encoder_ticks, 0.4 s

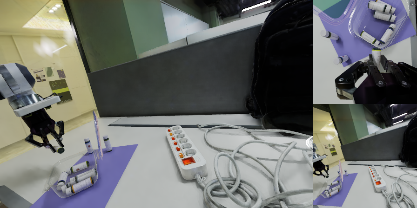R joints 13 28 32 -122 -38 130 -12, 404 330 107, 7 -31 -95, -99 11 -11, 23. Camera 150 -324 323, 82 52 -23, 48 -85 -22
2200,2362,2412,660,1610,3525,1915,23

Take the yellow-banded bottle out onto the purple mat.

2223,2438,2423,728,1578,3514,1836,0
